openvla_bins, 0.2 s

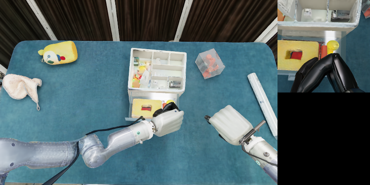R 263 122 643, -21 49 85, -59 -76 29, 39, tips -26 96 112, -44 129 133, -38 81 81, -50 80 67, -57 81 48. L 99 66 701, 1 -13 99, 100 1 -1, 26, tips 14 94 114, 35 119 141, 32 78 86, 43 79 71, 57 78 60. Camera 863, 0 -36 -93

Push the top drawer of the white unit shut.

128 128 128 128 128 128 121 128 128 128 128 128 128 128 128 128 128 128 128 128 128 128 128 128 127 128 128 128 88 128 128 128 128 128 128 128 128 128 128 128 128 128 128 128
